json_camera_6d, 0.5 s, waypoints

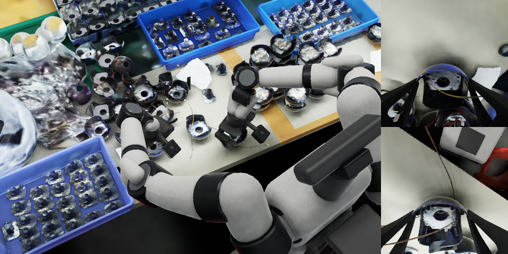R 139 27 1461, 1 53 85, -57 70 -43, 89. L -119 59 1438, 0 51 86, -69 62 -37, 89. Camera 1282, 0 -53 -85
{"right": {"position": [0.139, 0.027, 1.461], "rotation": [0.819, 0.485, -0.307, -0.574, 0.697, -0.430], "gripper": 0.089}, "left": {"position": [-0.119, 0.059, 1.438], "rotation": [0.721, 0.594, -0.356, -0.693, 0.618, -0.371], "gripper": 0.089}}

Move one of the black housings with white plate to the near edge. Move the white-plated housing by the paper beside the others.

{"right": {"position": [0.139, 0.027, 1.462], "rotation": [0.819, 0.484, -0.308, -0.574, 0.695, -0.433], "gripper": 0.061}, "left": {"position": [-0.118, 0.059, 1.440], "rotation": [0.723, 0.592, -0.356, -0.691, 0.619, -0.372], "gripper": 0.061}}
